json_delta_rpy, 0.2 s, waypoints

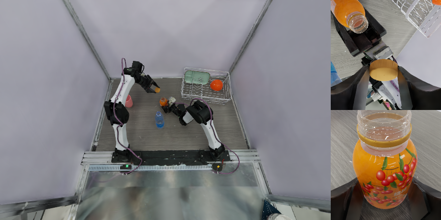R 421 37 37, 68 73 -4, 73 -68 8, 56. L 426 93 237, 25 -58 -77, 49 -61 62, 39. Camera -169 17 958, 50 1 -87, -1 -100 -2

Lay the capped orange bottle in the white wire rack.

{"right": {"position": {"x": 8.9, "y": -10.7, "z": 31.4}, "rotation": {"roll": -7.8, "pitch": -6.8, "yaw": -5.0}, "grip": 0.18}, "left": {"position": {"x": 3.3, "y": 3.9, "z": 6.5}, "rotation": {"roll": -3.6, "pitch": 7.8, "yaw": 11.4}, "grip": 0.33}}
